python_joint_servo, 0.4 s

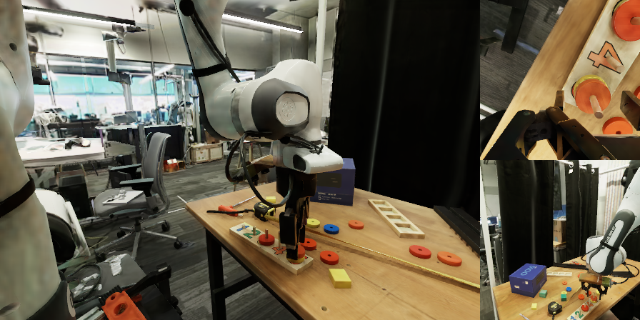R joints -9 7 3 -153 -4 159 64, 416 -45 39, -1 0 -100, 92 39 -1, 56. Camera 59 -299 308, 64 74 -21, 75 -66 -3
arm.servo_j([-0.163, 0.115, 0.050, -2.664, -0.073, 2.773, 1.115])
arm.gripper.move(0.056)

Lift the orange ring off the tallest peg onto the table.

arm.servo_j([-0.162, 0.126, 0.046, -2.655, -0.078, 2.774, 1.117])
